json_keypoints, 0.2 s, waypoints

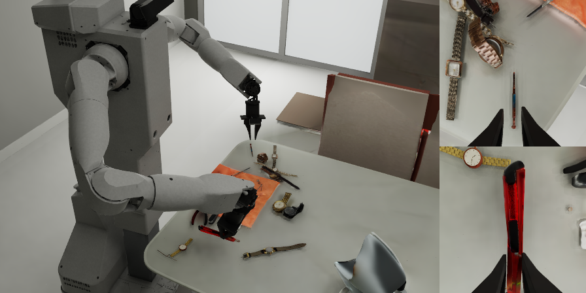R 473 -244 68, -34 3 -94, 8 100 0, 16. L 384 344 73, 14 -31 -94, -92 -40 0, 19. Camera 910 -1437 1292, -29 77 -56, 93 35 0
{"right": {"points": [513.1, -247.3, 180.9, 471.4, -261.8, 67.9, 474.2, -225.8, 68.0]}, "left": {"points": [368.1, 380.7, 185.6, 366.7, 336.5, 72.4, 402.3, 351.8, 72.6]}}

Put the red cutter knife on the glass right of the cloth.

{"right": {"points": [495.5, -320.8, 182.3, 454.6, -328.0, 69.3, 456.0, -308.1, 69.2]}, "left": {"points": [368.0, 380.7, 185.6, 365.9, 336.1, 72.4, 403.0, 352.1, 72.6]}}
